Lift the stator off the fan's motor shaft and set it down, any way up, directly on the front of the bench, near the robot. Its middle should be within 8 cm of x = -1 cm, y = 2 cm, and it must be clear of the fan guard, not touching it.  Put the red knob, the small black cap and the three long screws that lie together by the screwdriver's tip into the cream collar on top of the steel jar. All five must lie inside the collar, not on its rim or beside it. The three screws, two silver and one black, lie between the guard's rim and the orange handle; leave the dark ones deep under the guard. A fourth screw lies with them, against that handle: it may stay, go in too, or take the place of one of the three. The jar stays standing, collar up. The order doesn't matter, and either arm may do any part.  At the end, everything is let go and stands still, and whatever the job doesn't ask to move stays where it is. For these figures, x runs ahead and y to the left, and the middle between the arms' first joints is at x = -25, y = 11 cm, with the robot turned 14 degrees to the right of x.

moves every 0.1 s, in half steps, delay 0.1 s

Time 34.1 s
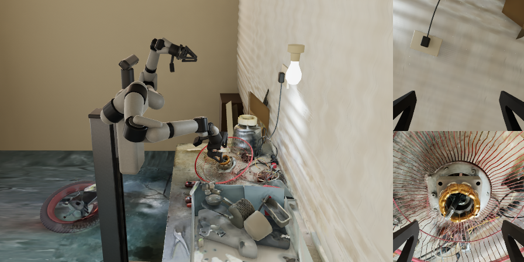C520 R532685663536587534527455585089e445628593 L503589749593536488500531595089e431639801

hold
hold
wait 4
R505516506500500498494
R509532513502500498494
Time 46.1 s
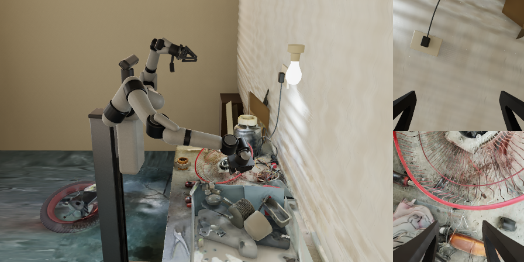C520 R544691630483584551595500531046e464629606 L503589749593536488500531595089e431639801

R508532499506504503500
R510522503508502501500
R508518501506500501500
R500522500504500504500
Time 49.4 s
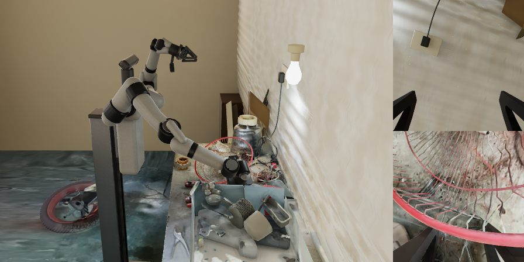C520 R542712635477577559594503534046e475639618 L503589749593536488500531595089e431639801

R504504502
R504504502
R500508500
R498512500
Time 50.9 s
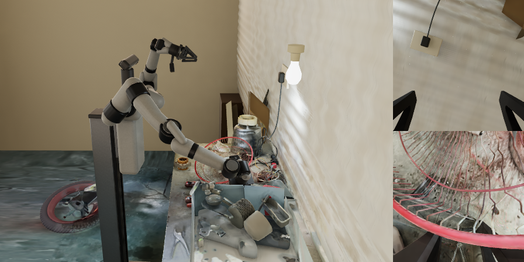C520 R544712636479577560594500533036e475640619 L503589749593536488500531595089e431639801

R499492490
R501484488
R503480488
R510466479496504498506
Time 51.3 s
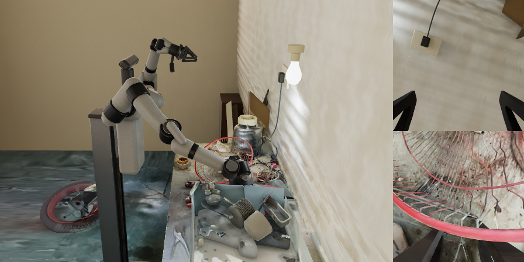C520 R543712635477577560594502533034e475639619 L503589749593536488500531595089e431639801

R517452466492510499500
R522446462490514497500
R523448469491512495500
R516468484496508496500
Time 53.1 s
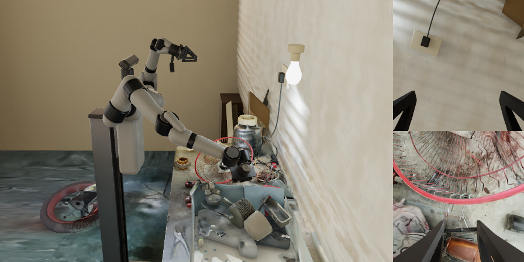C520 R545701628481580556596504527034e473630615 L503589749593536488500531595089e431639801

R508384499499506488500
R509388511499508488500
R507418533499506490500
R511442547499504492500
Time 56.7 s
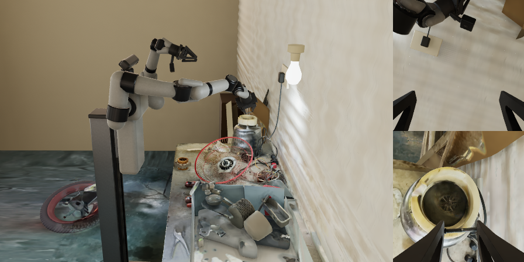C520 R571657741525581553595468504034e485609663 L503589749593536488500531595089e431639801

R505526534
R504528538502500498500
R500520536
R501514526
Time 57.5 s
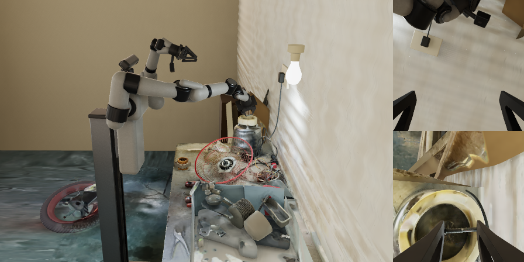C520 R572663750527581552594467503034e484612675 L503589749593536488500531595089e431639801

R501512508
R501510506
R500510504
R500510504
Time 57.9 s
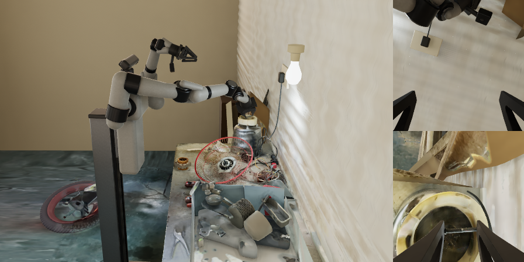C520 R572666751527581552594467503034e484613676 L503589749593536488500531595089e431639801

R500506504500498500514
R500504502500498500509
R498500504e505508491
R496502504e505508489
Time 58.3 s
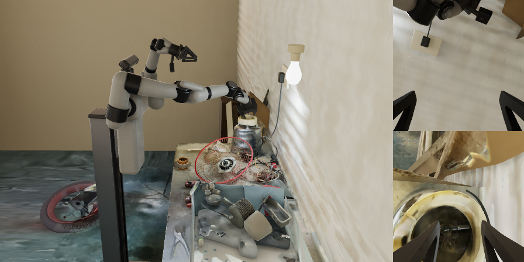C520 R573666751527581552594466503044e484614677 L503589749593536488500531595089e431639801

R496504502
R498506496
hold
hold
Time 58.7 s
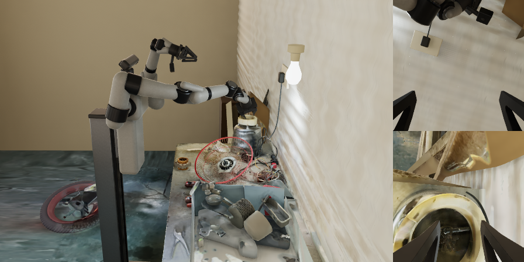C520 R573666751527581553594466504043e485614676 L503589749593536488500531595089e431639801

hold
hold
hold
hold
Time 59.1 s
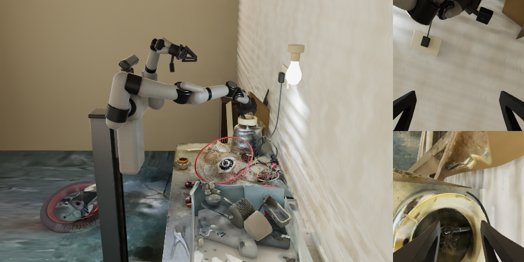C520 R572666751527581553594466504043e485615676 L503589749593536488500531595089e431639801

hold
R502488498
R502476498
R499460492
R495446490
R492460461
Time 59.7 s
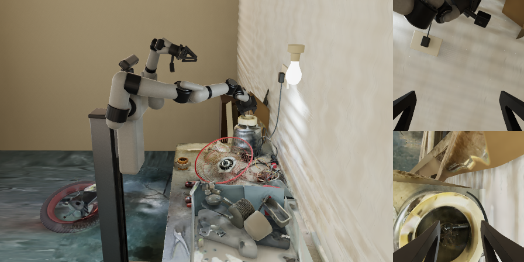C520 R572662751526581553594467504043e485613673 L503589749593536488500531595089e431639801

R489480435496498500500
R497490416494500503500
R501498411494500503500
R492502420496496504500
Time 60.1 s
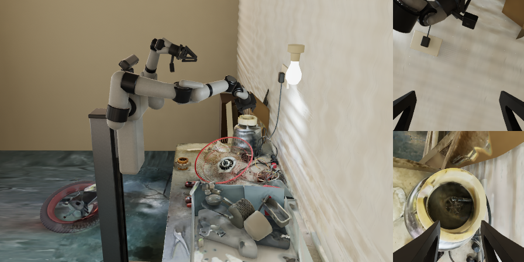C520 R569658739523582552595469507043e485610661 L503589749593536488500531595089e431639801

R488504427496496504500
R489504429496496502486
R490502427496494502486
R488502427496494504494
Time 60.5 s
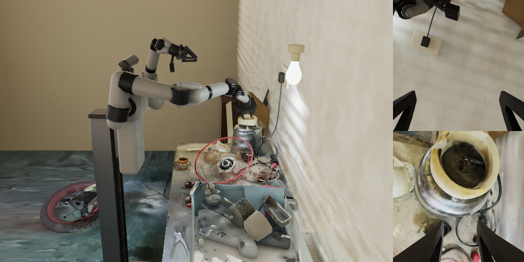C520 R566660724519585550596473510032e484609648 L503589749593536488500531595089e431639801

R488502427496496504500e486502443
R489502429496494502500e484502445
R491506429498494502500
R490510423496496504500
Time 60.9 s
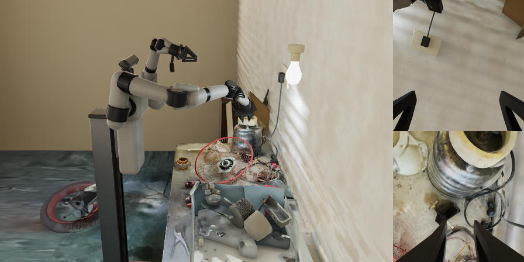C520 R563661711514586549596476515028e481609637 L503589749593536488500531595089e431639801

R488512423496496504500
R487508429496494504500
R487508429496494504500
R486508427496494504500
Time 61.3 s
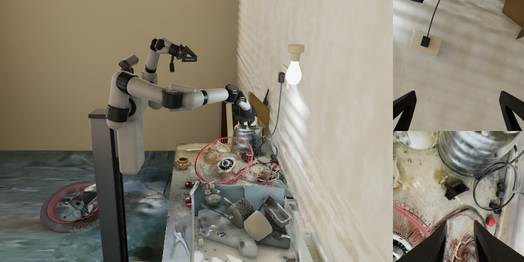C520 R561663695509588546596480518028e477608628 L503589749593536488500531595089e431639801

R486510427496494504500
R486510427496494504500
R485510429496494504500
R487510429494494505500
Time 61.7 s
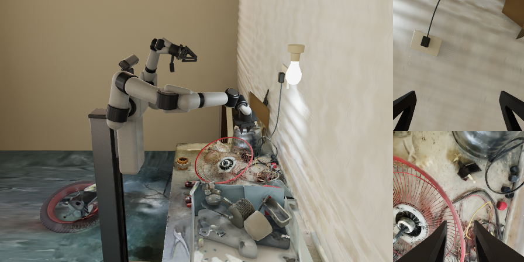C520 R558664683505589545596484522028e473607623 L503589749593536488500531595089e431639801

R486510427494494505493
R486510425496496504493
R490512421496496502500
R490512421494496503500
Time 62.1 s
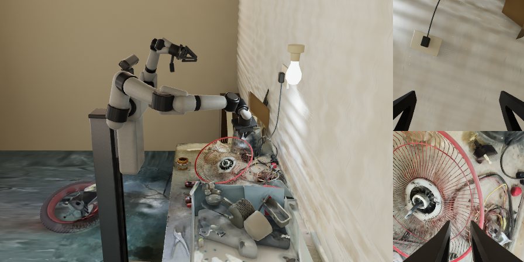C520 R554666667499590543596489527021e469607617 L503589749593536488500531595089e431639801

R488512425494494505500
R488508427496494504500
R490510427496496502500
R490516427494496505500
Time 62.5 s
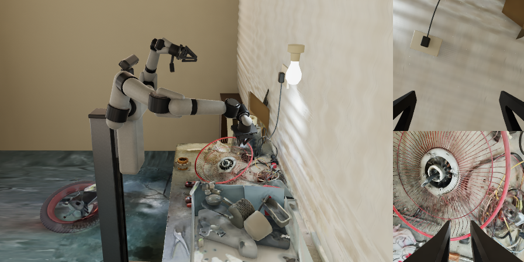C520 R551669653494591540595493530021e467608613 L503589749593536488500531595089e431639801

R489518429494494505500
R491526433496494504500
R491534433494494505500
R491538437495494507500
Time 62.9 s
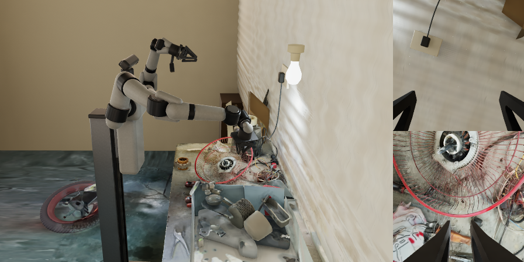C520 R549673638489592537594498534021e466611611 L503589749593536488500531595089e431639801

R495550454497492506500
R501562468496492504500
R498568480497490506500
R499564490497492506500
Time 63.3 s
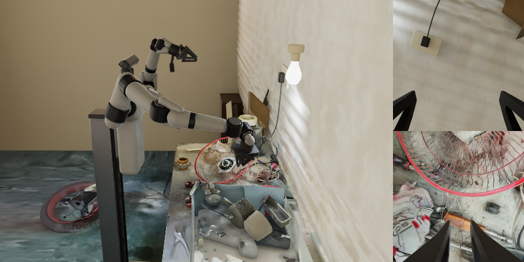C520 R548684628484593533593503537021e469617612 L503589749593536488500531595089e431639801

R504554498496494502500
R505544506498494502500e525516530
R507534505e523512530
R506526503
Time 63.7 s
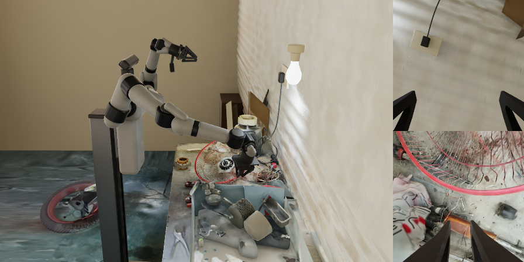C520 R548695626479593530591508540021e473622616 L503589749593536488500531595089e431639801

R509518505500496498500
R509512505
R502514504
R502514502500498500500
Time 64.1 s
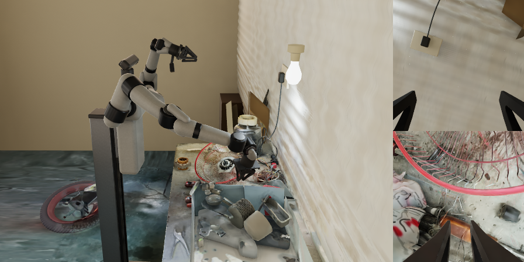C520 R549698626478593530591508541021e476624620 L503589749593536488500531595089e431639801

R504512502e514502521
R502512502498496500500e514500523
R502512504
R507504507
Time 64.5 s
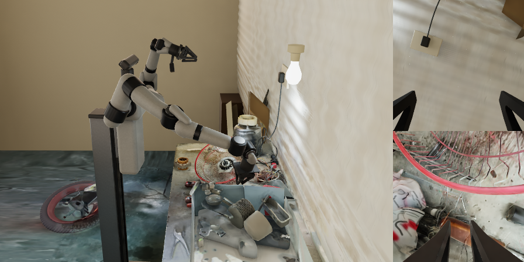C520 R548702625477593529591510541021e478626622 L503589749593536488500531595089e431639801

R505500506
hold
hold
hold
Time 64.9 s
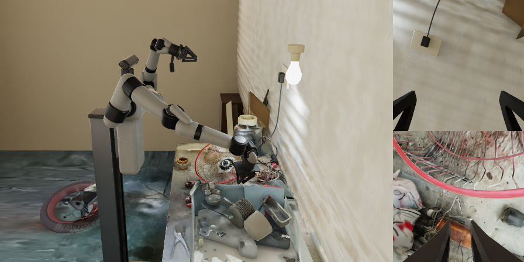C520 R549702626478593528590509542021e478626623 L503589749593536488500531595089e431639801

hold
hold
hold
R497516506
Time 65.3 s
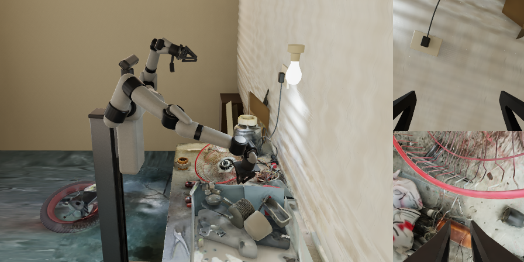C520 R549702626477593528590509542021e478626623 L503589749593536488500531595089e431639801

R493532513
R491540515
R494538517
R495528511
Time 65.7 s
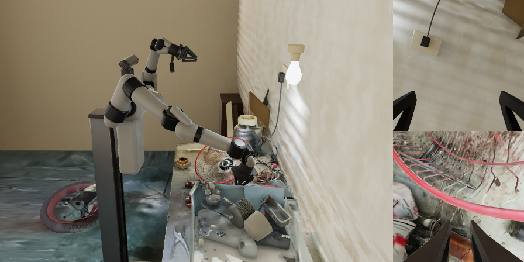C520 R547708628477593527590509543021e478628623 L503589749593536488500531595089e431639801

R497520508
R501510506
R502506502
R504506502e507500513
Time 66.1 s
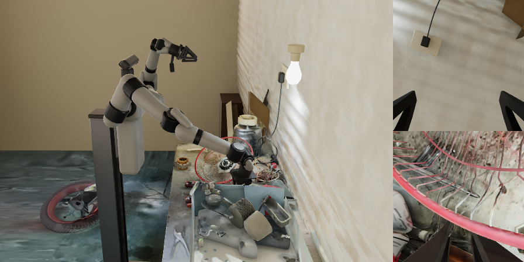C520 R546712629477593528590509543021e478629623 L503589749593536488500531595089e431639801

R504506502e507500513
R504504504
R502506504
R502506504500500498479
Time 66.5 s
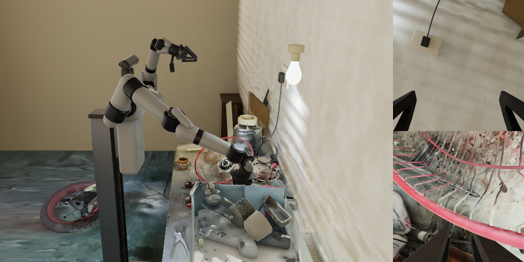C520 R546712629477593528590509542021e479629624 L503589749593536488500531595089e431639801

R502504504500500498479
R500504502500500500493
hold
hold
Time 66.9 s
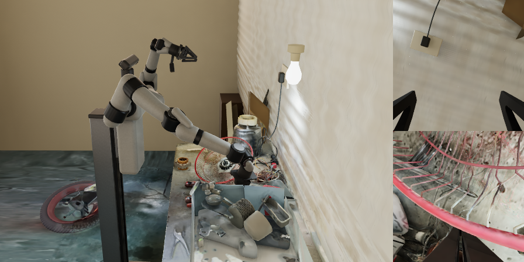C520 R547712629478593528590508542002e479629624 L503589749593536488500531595089e431639801

R498504500
R500492498
R502482496
R511456489
R516434482
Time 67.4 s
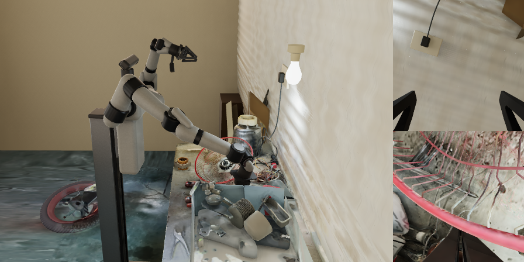C520 R546712629478593528590509542002e479629624 L503589749593536488500531595089e431639801

R522432484
R519446486
R507472491
R501488494
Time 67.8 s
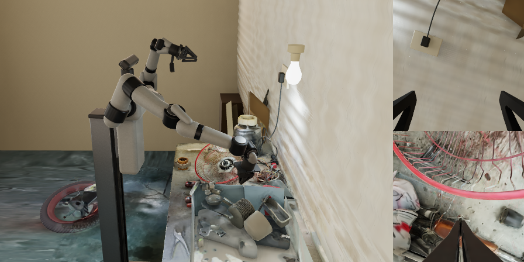C520 R549702627478593529590508542002e479626624 L503589749593536488500531595089e431639801

R502492498
R502492500
R502490500
R504490498
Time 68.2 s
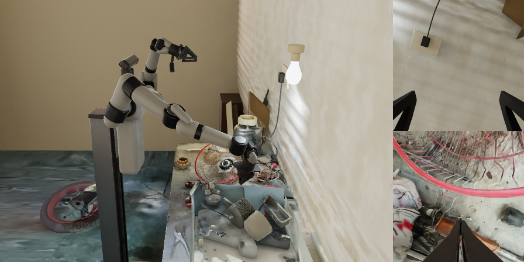C520 R549702626477593528590509542002e479625624 L503589749593536488500531595089e431639801

R504492500
R502494500
hold
hold
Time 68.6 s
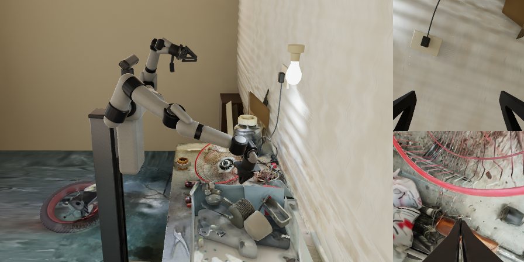C520 R549701626478593528590509542002e479625624 L503589749593536488500531595089e431639801

hold
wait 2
R498482500
R496464502502500496499
R500424502503502490499
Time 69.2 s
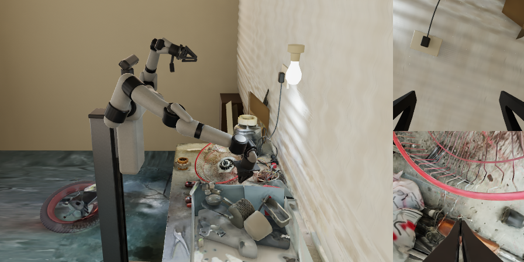C520 R549701627477593528590509543002e479624624 L503589749593536488500531595089e431639801

R504394502505504485499
R508390515504506483499
R509404527505506485499
R509436545505504487499
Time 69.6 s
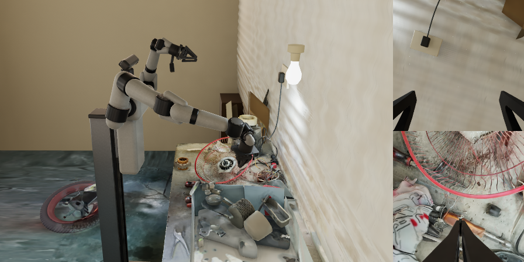C520 R548681629485594531590501543002e471611618 L503589749593536488500531595089e431639801

R512458559505504487499
R513468563505502489499
R515472565505502491499
R519474566505504489499
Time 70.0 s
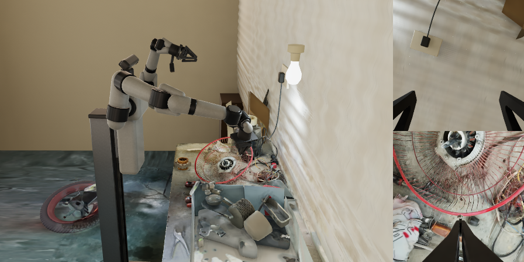C520 R550672641491594534591493542002e468604618 L503589749593536488500531595089e431639801

R517482571503504490499
R516488577503502492499
R516488577505502491499
R516490575505502491499
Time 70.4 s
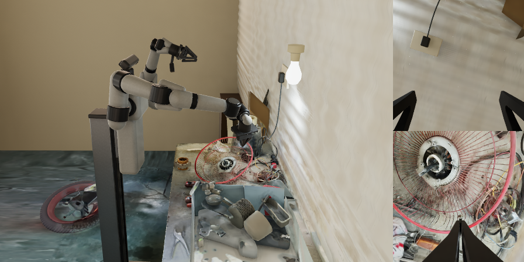C520 R553669655498593536591486540002e468601620 L503589749593536488500531595089e431639801

R516494575503502492499
R516492577503502492499
R516492579505500491499
R516492577505500491499
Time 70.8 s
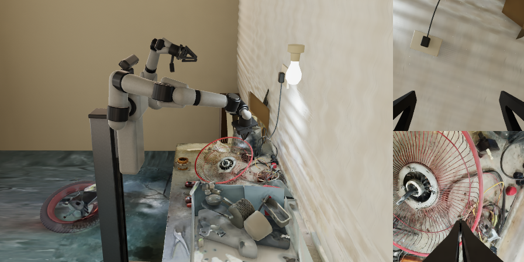C520 R556667667503592538590481539002e470600623 L503589749593536488500531595089e431639801

R516492575503502492499
R516490577503502492499
R516488579505502491499
R518488579505502491499
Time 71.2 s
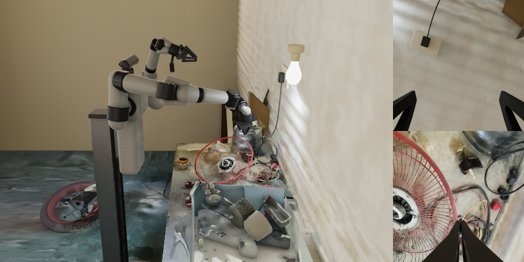C520 R559666681508591540589476538002e473600628 L503589749593536488500531595089e431639801

R516490579505502491499
R516488581505502491499e519512528
R518488577505502491499
R518492575503500490499
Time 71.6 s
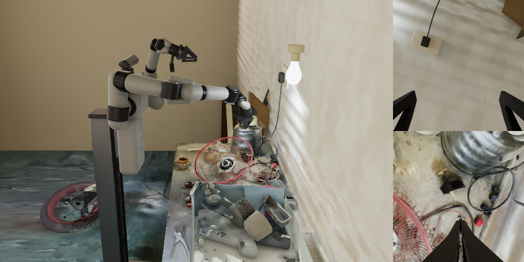C520 R562662699514589544588469536002e477601635 L503589749593536488500531595089e431639801

R514502575503500492499
R518498573503502492499
R520494572503504492499
R518494575503502492499
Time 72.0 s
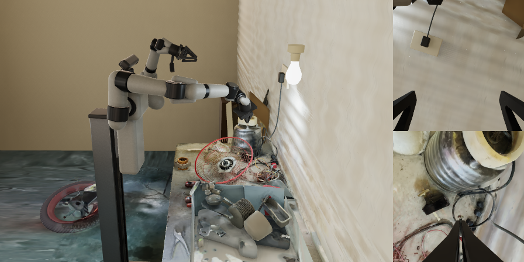C520 R564661712518587545586464535002e480602642 L503589749593536488500531595089e431639801

R516494575505502491499
R516496573505502491499
R518496575503502492499
R518496577503502492499
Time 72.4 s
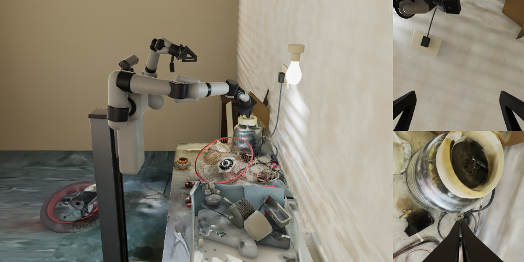C520 R568660728524585547584458533002e483605653 L503589749593536488500531595089e431639801

R514496577505502491499e510522555
R513508571503502494499e508526554
R514522555504502496499
R509526543502502496499
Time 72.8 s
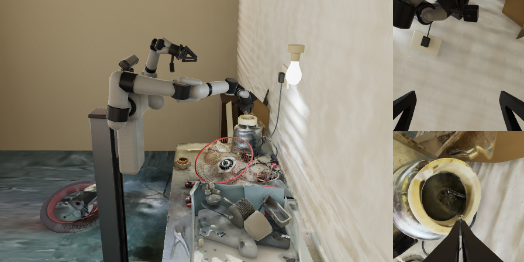C520 R571659741528583549582453532002e484608664 L503589749593536488500531595089e431639801

R508518537
R506506523
R502512516
R503520510
